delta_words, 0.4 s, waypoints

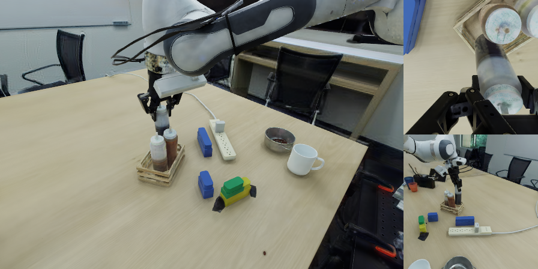R -117 315 552, -11 98 17, -79 2 -61, 49. Camera 505, 2 57 82, 100 -4 0

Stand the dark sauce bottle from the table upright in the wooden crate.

R left 8 down 47 away 2 cw 1 tipleft 1 close 39
